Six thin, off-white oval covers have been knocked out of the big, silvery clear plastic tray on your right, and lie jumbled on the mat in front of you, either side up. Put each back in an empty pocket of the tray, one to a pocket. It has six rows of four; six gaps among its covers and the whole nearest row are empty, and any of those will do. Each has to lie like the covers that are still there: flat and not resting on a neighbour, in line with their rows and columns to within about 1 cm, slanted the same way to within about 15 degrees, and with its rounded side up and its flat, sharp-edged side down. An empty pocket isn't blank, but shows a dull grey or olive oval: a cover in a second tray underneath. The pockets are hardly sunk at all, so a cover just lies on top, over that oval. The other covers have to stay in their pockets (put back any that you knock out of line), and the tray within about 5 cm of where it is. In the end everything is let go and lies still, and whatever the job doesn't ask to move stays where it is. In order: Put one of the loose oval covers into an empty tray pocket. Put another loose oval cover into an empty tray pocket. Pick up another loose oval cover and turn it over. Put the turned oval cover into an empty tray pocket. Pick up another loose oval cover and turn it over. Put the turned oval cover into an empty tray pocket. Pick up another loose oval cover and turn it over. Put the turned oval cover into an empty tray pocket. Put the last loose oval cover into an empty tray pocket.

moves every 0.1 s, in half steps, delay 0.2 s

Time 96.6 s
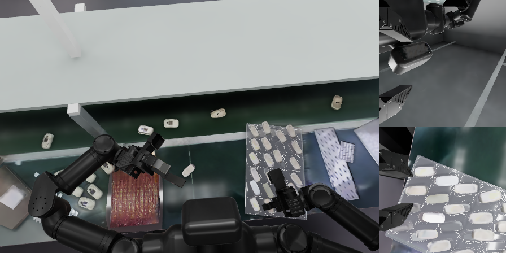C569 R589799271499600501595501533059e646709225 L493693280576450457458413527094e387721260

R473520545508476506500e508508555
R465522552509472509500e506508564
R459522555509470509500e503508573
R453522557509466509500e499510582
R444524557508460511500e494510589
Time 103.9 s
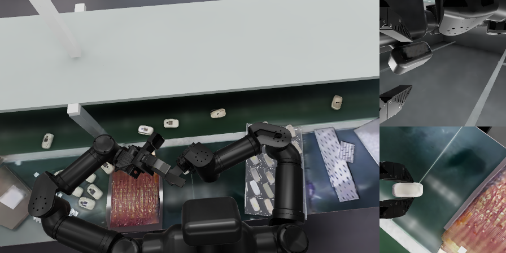C569 R497803310500600501430500571032e575718314 L493693280576450457458413527094e387721260

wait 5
R502500501e504500500
R506504505496504503490e512500499
R514508512496510504490e523502498
R525510521496518504490e533504496
R533512523495522506490e540504496
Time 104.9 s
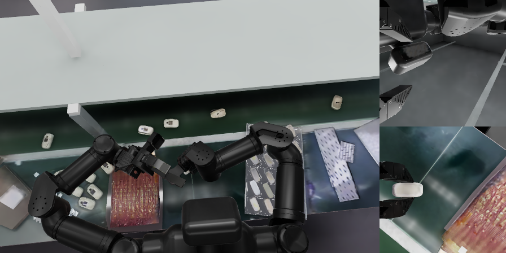C569 R499804312498600499433500574032e579718313 L493693280576450457458413527094e387721260

R540514527495528506490e551504492
R550516530492532507490e557504488
R558518531492536507490e566504484
R569518537494542508490e573504479
R577518534494544508490e576504473
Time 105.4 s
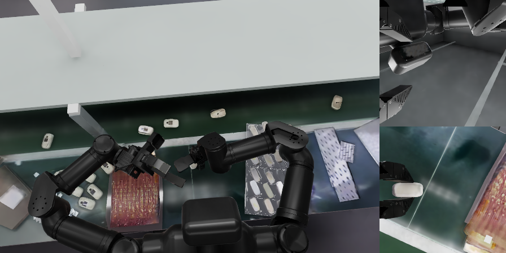C569 R509807318492599494453501588032e591719311 L493693280576450457458413527094e387721260

R587518532495548506490e581502467
R593516529496552504490e581500460
R602512524496552504490e581498454
R609510519496554503490e583496446
R614506513496556500490e581496440
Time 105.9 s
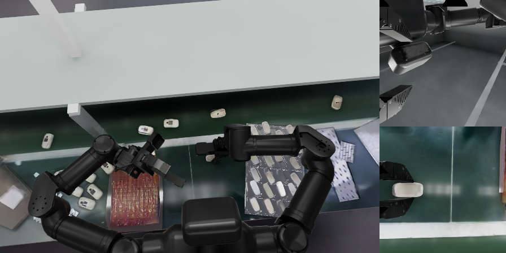C569 R531811325483598496495504600032e611719302 L493693280576450457458413527094e387721260

R616502505496556500490e577494436
R619498499496556498490e573490429
R621496491497554496490e566488426
R620492484496552494490e561488423
R618488474497550492490e555486422
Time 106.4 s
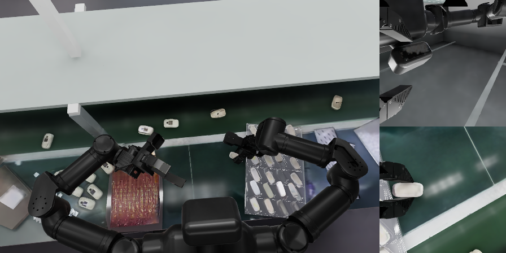C569 R561811325483599501543506590032e630717286 L493693280576450457458413527094e387721260

R612482469497548492490e548484421
R606478463495546493490e541482422
R598476462496542491490e533482425
R591476461496538491490e527482428
R580474462497534492490e522482433
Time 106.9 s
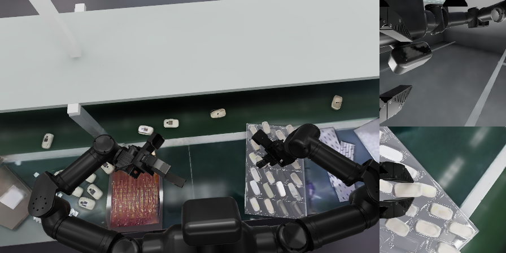C569 R591806315492600503579504562032e642712265 L493693280576450457458413527094e387721260

R572474464497532492490e518484437
R561476463496526494490e512484445
R552480468496522496490e509486455
R540484473497518496490e506488465
R528488480497514496490e504492475
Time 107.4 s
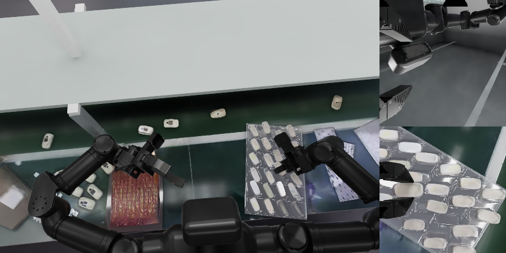C569 R606800307498600501591501541032e646709252 L493693280576450457458413527094e387721260

R515492487499508497490e503496486
R506498496e501498494
hold
hold
hold
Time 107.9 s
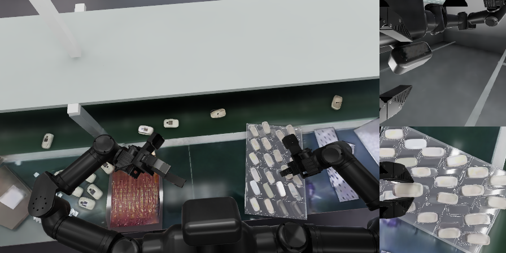C569 R609798304500600500593500536032e647708248 L493693280576450457458413527094e387721260

hold
R500512500
R501522498
R500528496
R499528497
R497528496
R497530496
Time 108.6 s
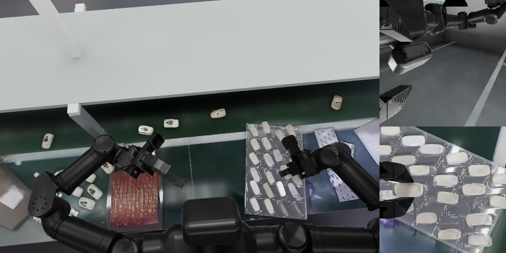C569 R610804305500600501593500536032e647708248 L493693280576450457458413527094e387721260

R498530495
R498528495
R497528496
R499530497
R499530497
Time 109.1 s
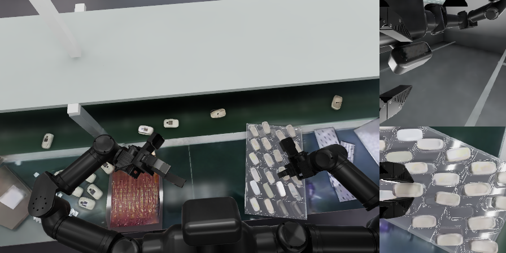C569 R610810305500600501593500536032e646709249 L493693280576450457458413527094e387721260

R499530497
R499520497
R500512496
R500506500500500500514
R498504499500500500511
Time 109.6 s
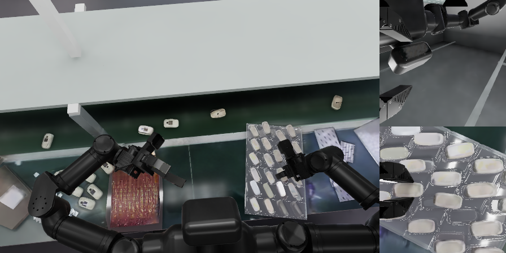C569 R610815304500600501593500536032e646710250 L493693280576450457458413527094e387721260

R498502499498500499508
hold
hold
hold
hold
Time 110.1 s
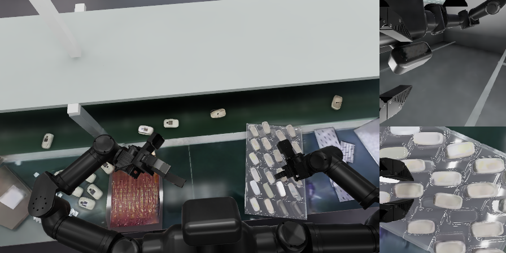C569 R609815304500600500593500536041e646710250 L493693280576450457458413527094e387721260

R500490500
R500480500
R500472504502500501529
R503470504502500501529
R503470504502500501521
R500472504503500499508
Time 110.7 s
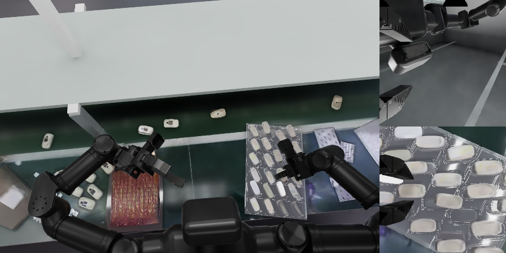C569 R609811304500600499593501536065e646709249 L493693280576450457458413527094e387721260

R500472504
R501470503
R503470504
R500470504
R500482504
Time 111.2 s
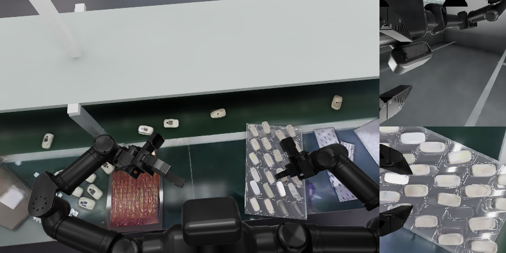C569 R609805304500600500593500537069e646708248 L493693280576450457458413527094e387721260

R502492505
R504498502
hold
hold
hold
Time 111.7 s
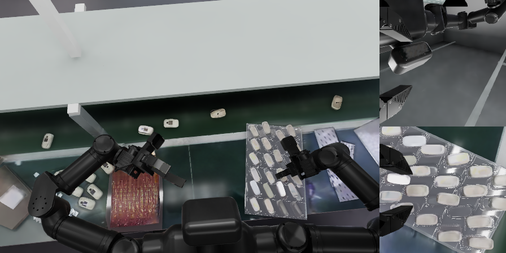C569 R609802304500600500593500537069e647708248 L493693280576450457458413527094e387721260

hold
hold
hold
hold
hold
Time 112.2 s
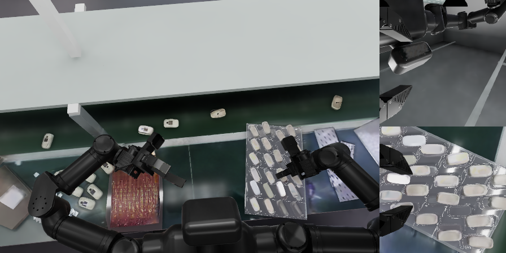C569 R610802304500600500593500537069e647708248 L493693280576450457458413527094e387721260

hold
hold
hold
hold
hold
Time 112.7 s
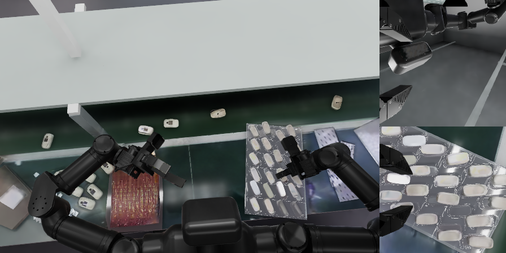C569 R610802304500600500593500536069e647708248 L493693280576450457458413527094e387721260

done
